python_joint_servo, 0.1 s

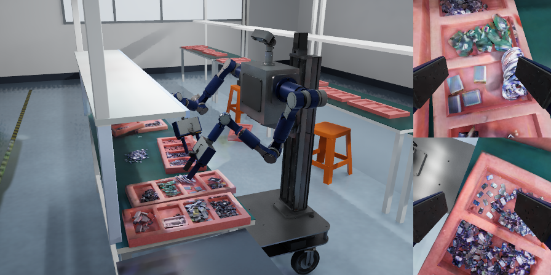R joints -58 71 63 -96 60 108 -69, 355 -151 87, -15 42 -90, 94 33 0, 86. L joints -91 -116 134 -111 37 95 -20, 480 149 101, 57 -8 -82, -13 -99 0, 86. Camera 940 1678 857, -32 -88 -34, -94 34 0
right.servo_j([-1.019, 1.233, 1.103, -1.679, 1.048, 1.881, -1.200])
right.gripper.move(0.086)
left.servo_j([-1.594, -2.022, 2.339, -1.933, 0.643, 1.663, -0.349])
left.gripper.move(0.086)

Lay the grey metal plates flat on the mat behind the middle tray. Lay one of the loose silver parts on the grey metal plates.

right.servo_j([-1.035, 1.234, 1.092, -1.673, 1.026, 1.858, -1.214])
right.gripper.move(0.045)
left.servo_j([-1.582, -2.004, 2.326, -1.926, 0.627, 1.631, -0.348])
left.gripper.move(0.047)
